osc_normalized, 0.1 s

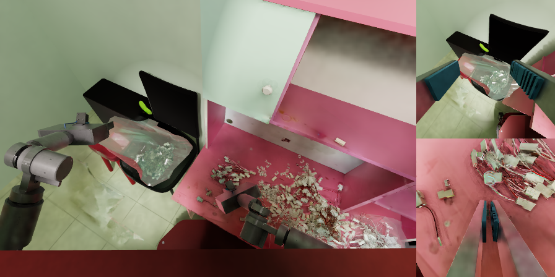R 321 -84 21, 45 22 -87, 43 -90 -1, 6. L 468 373 291, 74 0 -67, 1 -100 1, 74. Base. Camera 60 -1 846, 54 -1 -84, -1 -100 0

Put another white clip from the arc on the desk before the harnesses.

[0.002, -0.004, -0.007, -0.002, -0.003, 0.003, 0.91, 0.000, 0.000, 0.000, 0.000, 0.000, 0.000, -1.00, 0.000, 0.000, 0.000]
